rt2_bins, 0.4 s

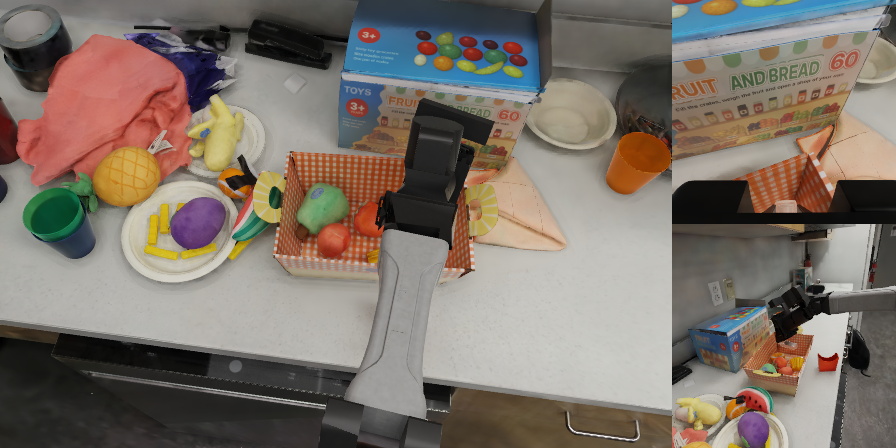R 631 -85 82, 78 -23 -58, -29 -96 -1, 16. Camera 156 -1 769, 50 6 -86, 13 -99 0

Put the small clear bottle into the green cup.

0 124 132 156 127 117 129 255
